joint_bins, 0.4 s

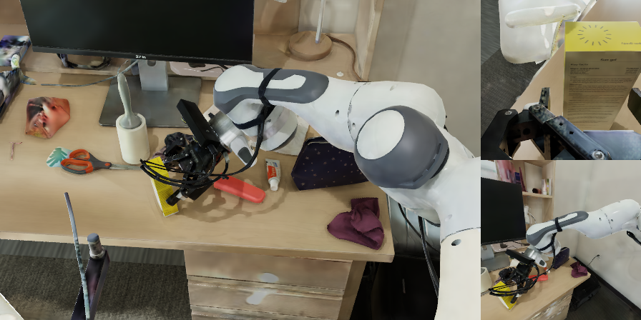R joints -18 74 45 -71 12 122 69, 661 320 61, -25 78 -57, 95 31 0, 79. Camera -137 266 936, 70 -10 -71, -14 -99 0

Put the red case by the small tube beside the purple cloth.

128 128 128 128 128 128 128 233
